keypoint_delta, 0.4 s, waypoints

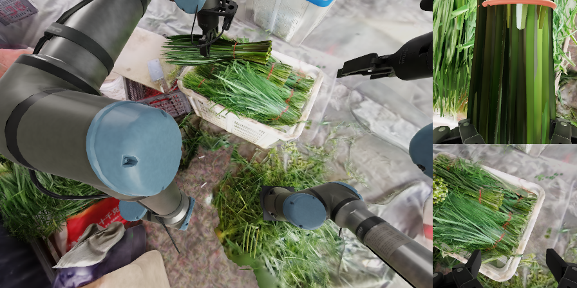R 372 313 286, 0 86 50, 100 2 -5, 87. L -32 457 540, 1 100 0, -33 0 -94, 75. Camera 942, -1 96 28, 100 2 0

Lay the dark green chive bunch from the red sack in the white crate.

R500500500496500500505500500 L641496446507499538490500460
